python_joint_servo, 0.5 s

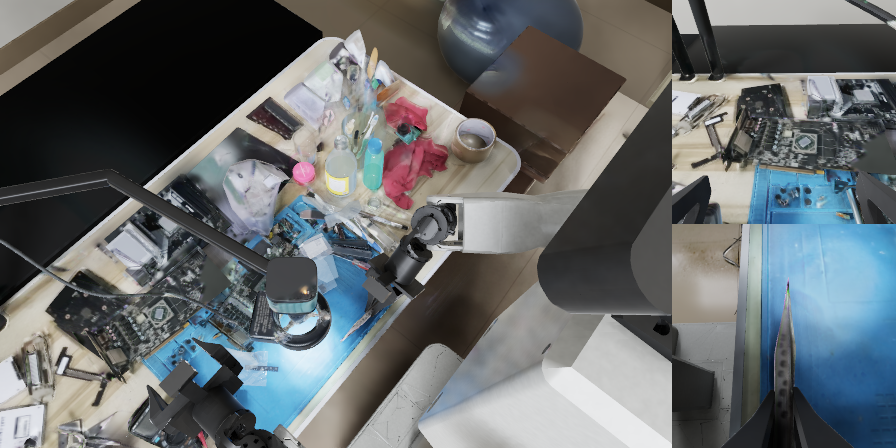R joints 12 -40 30 116 10 -23 55, 302 -51 37, 1 71 -71, 100 -3 -1, 11. L joints -30 4 3 -126 5 25 -1, 454 249 166, 95 1 -32, 1 -100 -1, 89. Camera 186 186 941, 28 -32 -90, -75 -66 0
right.servo_j([0.216, -0.693, 0.518, 2.028, 0.177, -0.393, 0.958])
right.gripper.move(0.011)
left.servo_j([-0.522, 0.072, 0.046, -2.202, 0.081, 0.439, -0.013])
left.gripper.move(0.089)

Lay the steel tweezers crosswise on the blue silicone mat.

right.servo_j([0.193, -0.671, 0.549, 1.967, 0.193, -0.336, 0.955])
right.gripper.move(0.000)
